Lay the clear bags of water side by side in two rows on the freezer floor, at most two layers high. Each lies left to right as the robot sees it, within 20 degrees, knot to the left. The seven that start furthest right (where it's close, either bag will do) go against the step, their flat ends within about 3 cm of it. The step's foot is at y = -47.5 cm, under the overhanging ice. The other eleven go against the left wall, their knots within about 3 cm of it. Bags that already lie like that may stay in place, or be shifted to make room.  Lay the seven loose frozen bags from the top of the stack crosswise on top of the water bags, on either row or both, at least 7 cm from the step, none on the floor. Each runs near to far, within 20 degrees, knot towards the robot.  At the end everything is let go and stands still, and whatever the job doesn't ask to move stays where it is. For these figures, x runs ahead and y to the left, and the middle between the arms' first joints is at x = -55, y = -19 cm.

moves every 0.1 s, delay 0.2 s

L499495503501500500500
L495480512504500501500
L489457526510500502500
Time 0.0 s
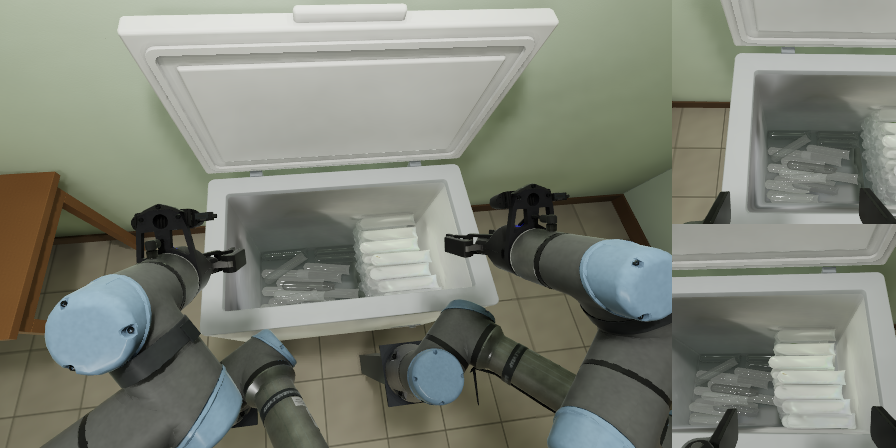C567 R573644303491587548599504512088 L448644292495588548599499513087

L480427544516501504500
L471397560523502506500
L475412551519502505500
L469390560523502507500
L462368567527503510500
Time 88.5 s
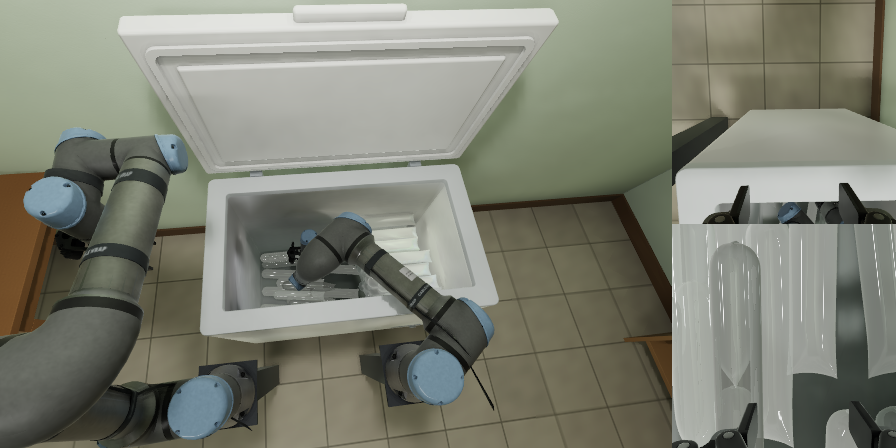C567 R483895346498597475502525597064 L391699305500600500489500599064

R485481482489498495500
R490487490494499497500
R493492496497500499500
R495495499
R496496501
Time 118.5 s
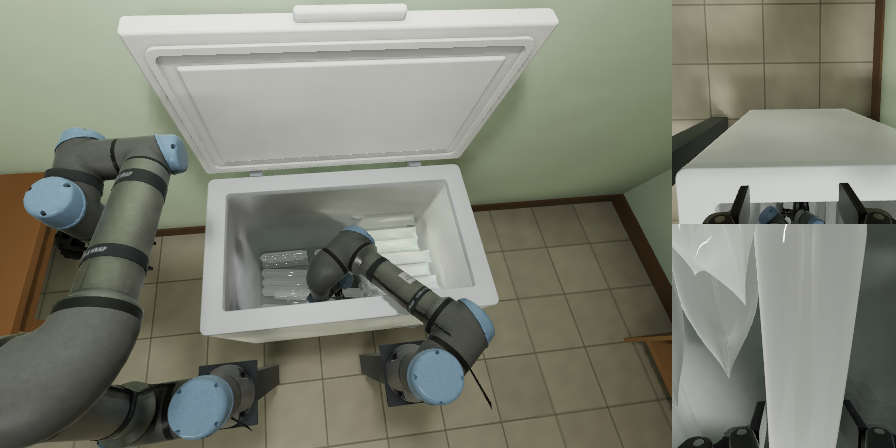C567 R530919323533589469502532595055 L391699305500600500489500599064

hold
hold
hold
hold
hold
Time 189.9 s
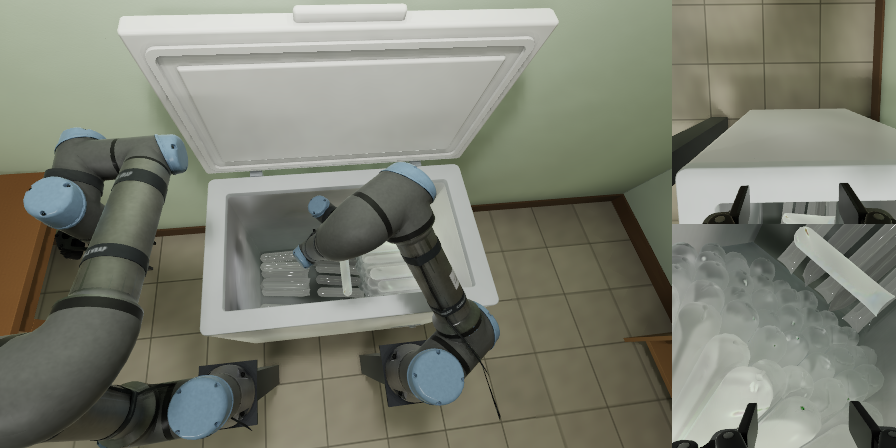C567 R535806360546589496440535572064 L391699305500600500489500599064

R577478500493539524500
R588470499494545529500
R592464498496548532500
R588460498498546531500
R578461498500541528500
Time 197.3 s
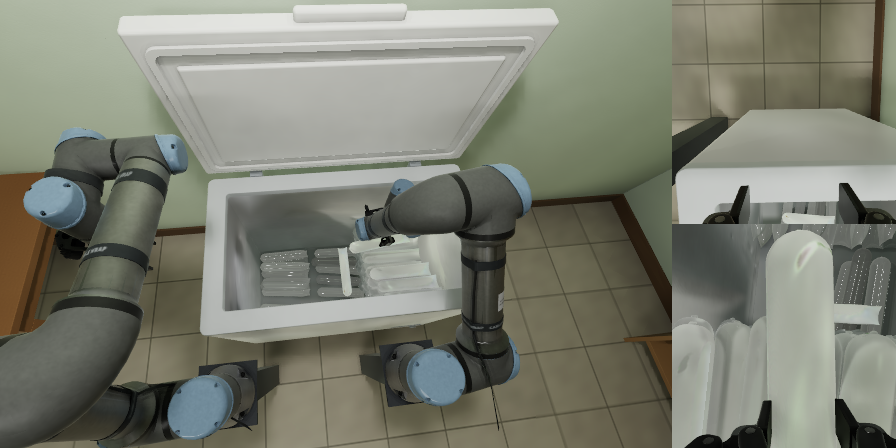C567 R552802355494596474469523592045 L391699305500600500489500599064

R398506473500467496490
R426504478500476497490
R454503485500485498490
R476502491500492499490
R489502495500496499490
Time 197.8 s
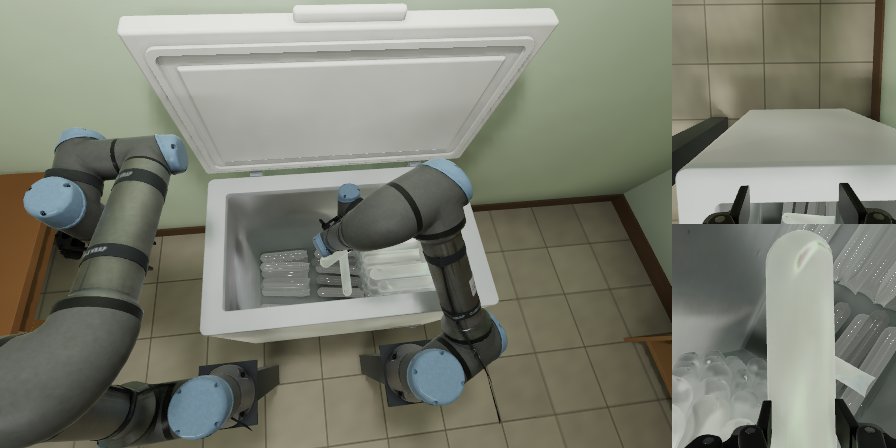C567 R523803348506596474442525578045 L391699305500600500489500599064

R496502497
R499502498
R500502499
hold
hold
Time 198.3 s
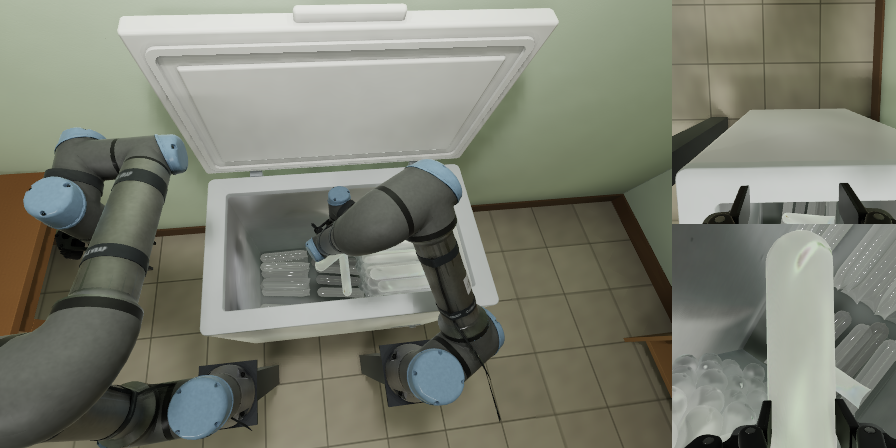C567 R520803347508596475440525576045 L391699305500600500489500599064

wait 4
R499505503500498500490
R494521507501493500490
R488546513502485500490
R481575519504475500490
R476605521505466500490
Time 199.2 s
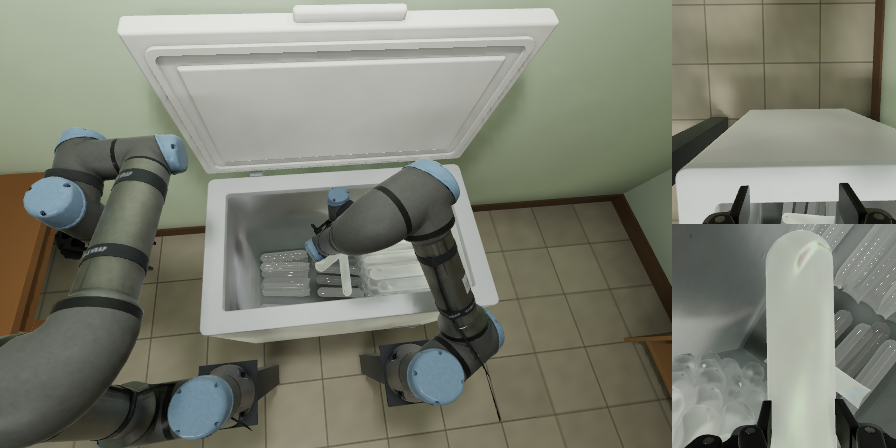C567 R520805348509596475438525575045 L391699305500600500489500599064

R475631519506458500490
R481608513504466500490
R485621506504463499490
R491630498504460498490
R495605496504468498490
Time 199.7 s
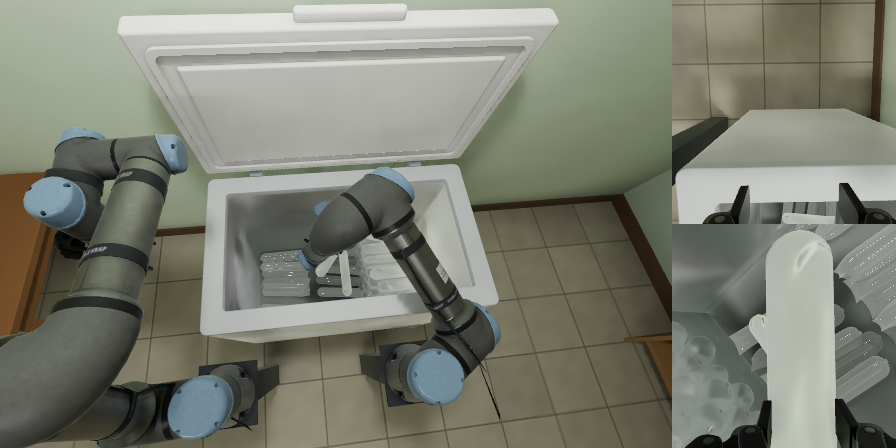C567 R513835354515597483417522552045 L391699305500600500489500599064

R501614490504465497490
R507615484503464497490
R512616479503464496490
R515606477503467496490
R515582479502474497490
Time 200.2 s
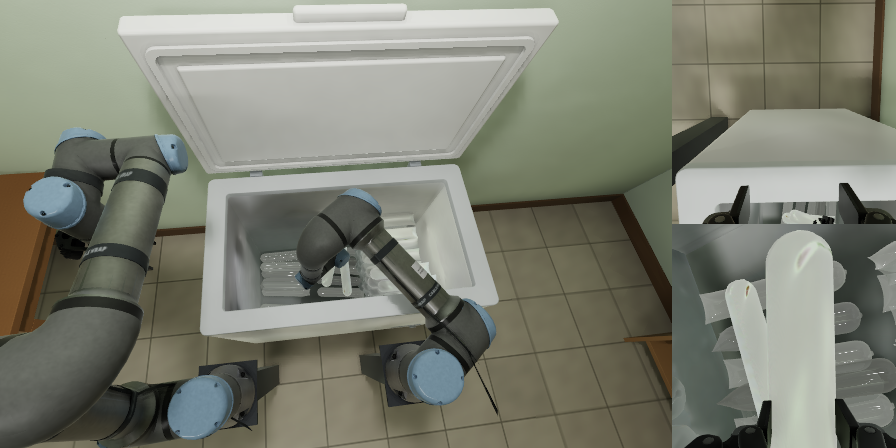C567 R512870352522597494405523519045 L391699305500600500489500599064

R511554485501483498490
R507532491501490499490
R503516495500494499490
R501508498500497500490
R500503499
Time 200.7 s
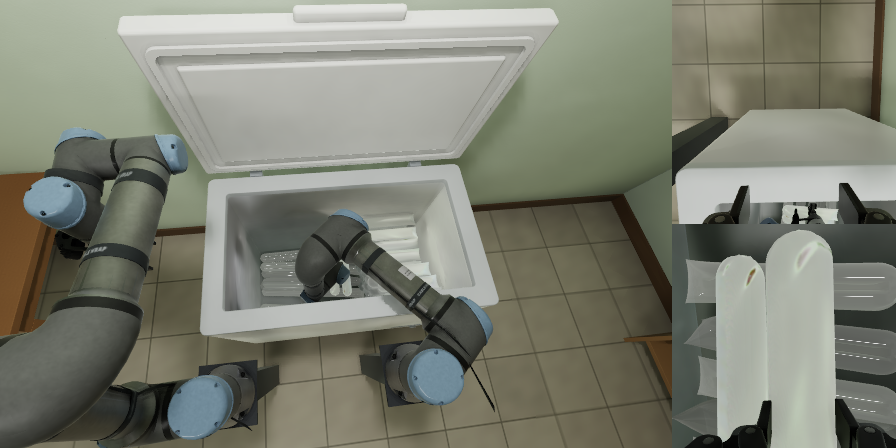C567 R516893347525597502403525496045 L391699305500600500489500599064

hold
hold
hold
hold
R501506500
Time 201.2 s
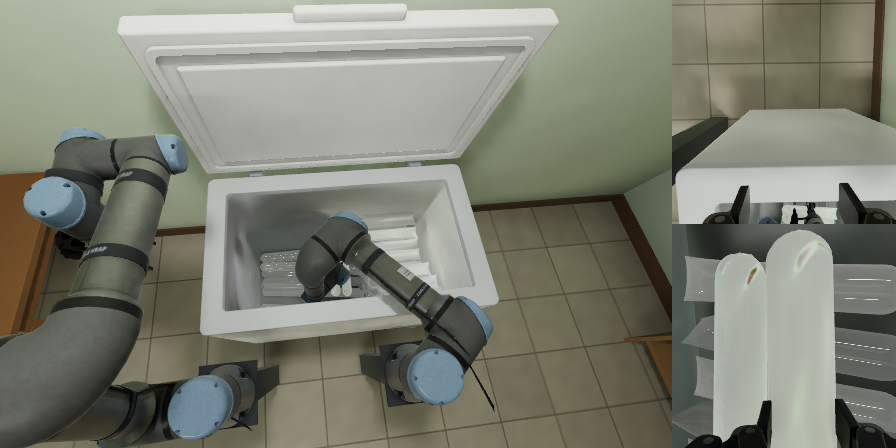C567 R516894346525597502403525494045 L391699305500600500489500599064

R502511501
R503517502
R504517502
R505516502
R504513501
R504512501
R504511501
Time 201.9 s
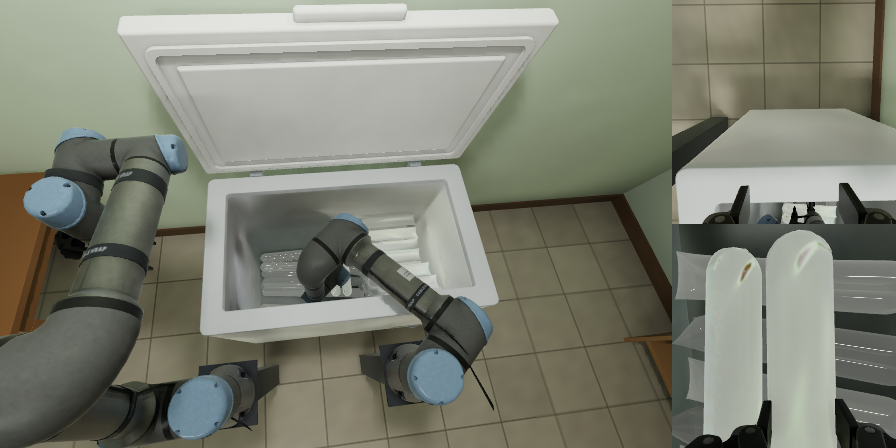C567 R517898347525597502403525494045 L391699305500600500489500599064

R504508501500500500514
R503505500500500500512
R503503500500500499512
R502502500500501499512
R502501500500501499512
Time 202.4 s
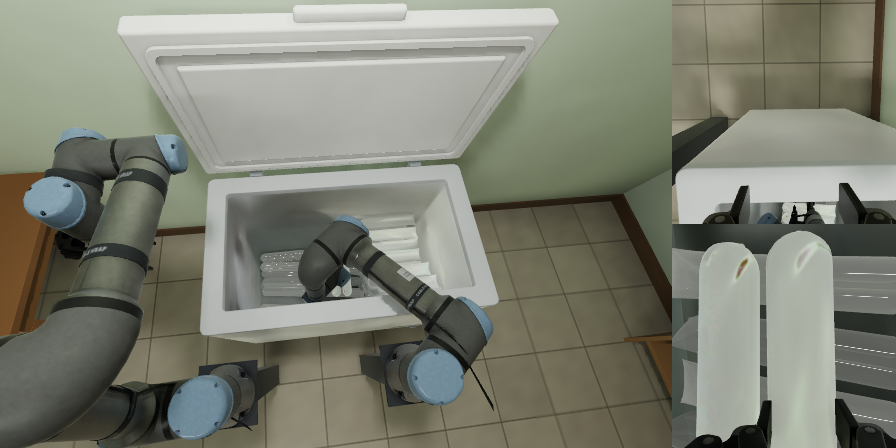C567 R517901347525597502403525493045 L391699305500600500489500599064

hold
hold
hold
hold
hold
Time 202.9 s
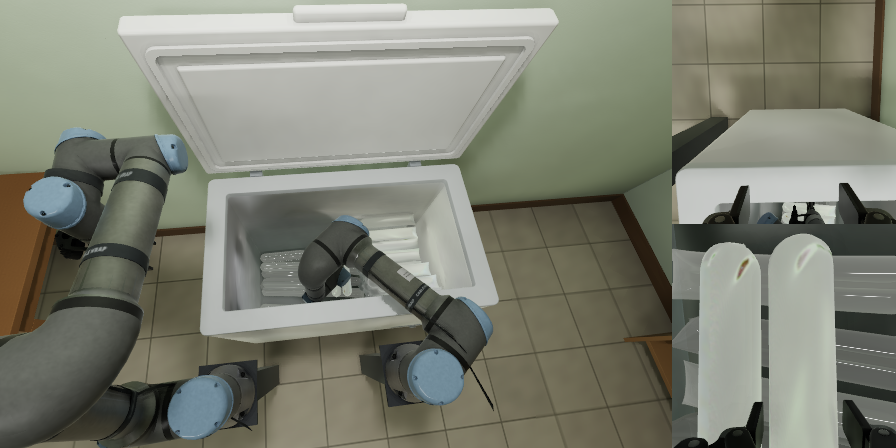C567 R518901347526597502404526494057 L391699305500600500489500599064

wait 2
R498494500
R497488500
R495482500
R492478501
R493481501
R492480501501499501508
R492479501501499501508
